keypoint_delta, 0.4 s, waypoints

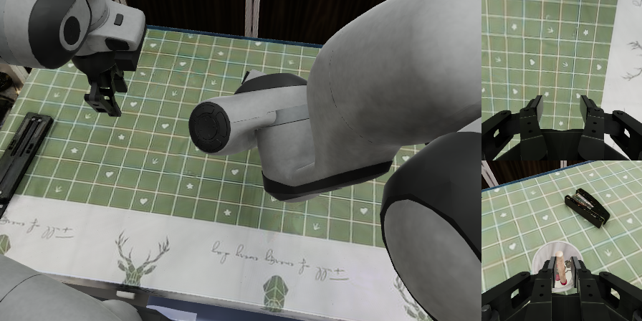R 69 701 464, 35 76 54, 84 0 -54, 19. L -230 589 440, 1 100 0, -8 0 -100, 46. Camera 812, 0 89 46, 100 0 0

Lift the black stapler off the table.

R509441484497503495497503495 L615533527535500490461500510
